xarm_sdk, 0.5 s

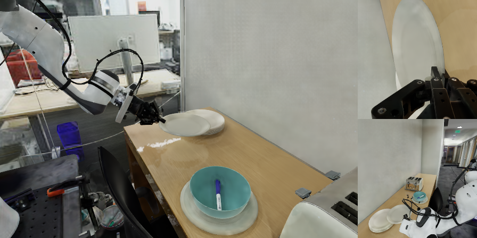R 560 314 83, 69 -53 -50, -43 26 -87, 7. Camera 266 -456 514, 39 80 -46, 90 -44 -1
arm.set_servo_cartesian([559.6, 313.8, 82.8, -119.8, -2.8, -125.8])
arm.set_gripper_position(68)

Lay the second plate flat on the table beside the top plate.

arm.set_servo_cartesian([512.7, 262.5, 89.4, -119.9, -0.4, -128.2])
arm.set_gripper_position(3)
